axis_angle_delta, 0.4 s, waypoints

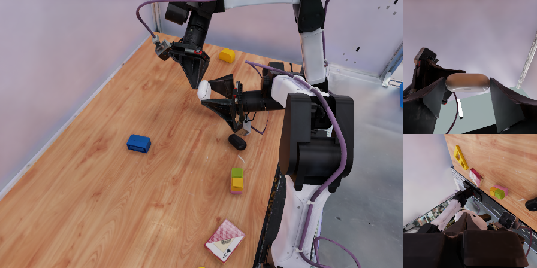R 344 -44 230, -1 80 -60, -14 -59 -79, 0. L 297 -37 212, 94 25 -24, -25 97 4, 68. Camera 128 441 700, 22 -57 -79, -93 -37 0

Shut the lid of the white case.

right position: -0.2 -0.1 0.5; rotation: 0.47 0.49 0.73 0.8
left position: 0.0 0.0 0.0; rotation: -0.92 0.38 -0.12 0.1; gripper: 5.2
